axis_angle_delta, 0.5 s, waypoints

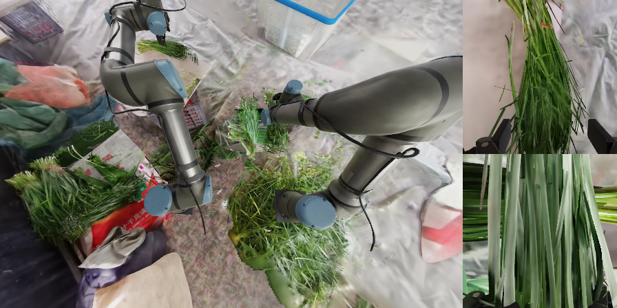R 548 -242 129, 0 1 -100, 6 -100 -1, 65. L 929 481 387, 37 25 -90, 92 -21 32, 87. Camera 51 9 946, 28 4 -96, 7 -100 -2

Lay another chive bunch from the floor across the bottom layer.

right position: -0.1 -0.1 -0.6; rotation: 0.49 0.86 -0.12 0.1; gripper: 2.6
left position: 0.0 0.0 0.0; gripper: 8.7
